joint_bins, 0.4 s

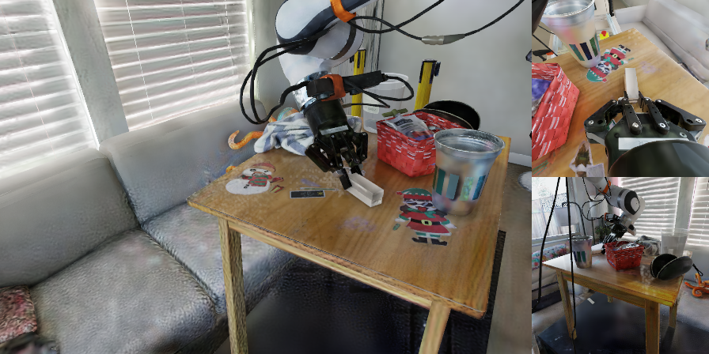R joints -1 31 11 -86 12 77 24, 490 140 20, -69 18 -70, 26 97 0, 25. Camera 145 595 334, 71 -52 -47, -61 -79 -6

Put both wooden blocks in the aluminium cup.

129 71 130 95 121 151 131 0
